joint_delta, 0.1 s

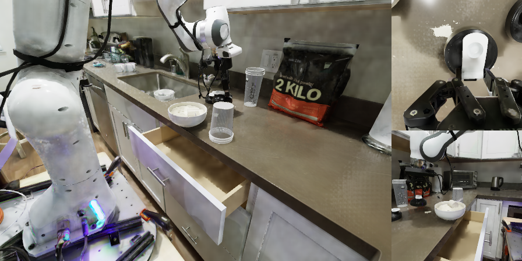R joints -7 19 17 -109 -19 137 71, 664 80 99, 20 -10 -97, 75 66 9, 42. Camera -10 -486 380, 56 66 -49, 76 -64 1

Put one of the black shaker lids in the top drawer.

R499461498452498525517460
